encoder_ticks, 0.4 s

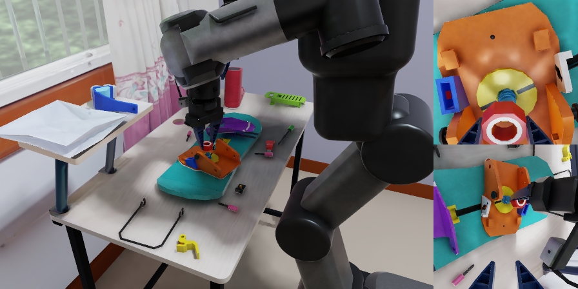R joints -57 -76 57 -85 53 -71 -72, 366 -186 232, -12 64 -75, 15 76 63, 17. L joints -73 21 -76 -80 -111 -78 -141, 333 -8 80, 1 0 -100, -41 -91 0, 34. Camera -64 816 601, 35 -79 -50, -91 -41 0
1403,1186,2698,1078,2648,1239,1233,17,1212,2292,1183,1133,782,1159,439,34

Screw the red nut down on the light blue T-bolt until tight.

1403,1186,2698,1078,2648,1239,1233,17,1218,2281,1164,1159,786,1186,440,0
